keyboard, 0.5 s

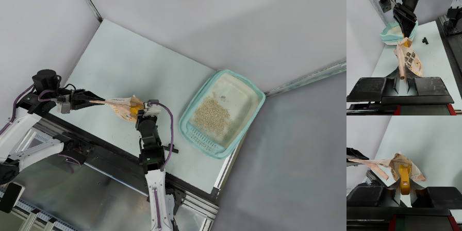R -143 669 81, -35 52 78, 89 44 11, 21. L -316 641 135, 97 13 -22, -25 38 -89, 12. Camera 907, 1 99 11, 100 -1 0

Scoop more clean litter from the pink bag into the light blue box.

R> a5 f2 s4 i1 e5 j1 x21 L> x12
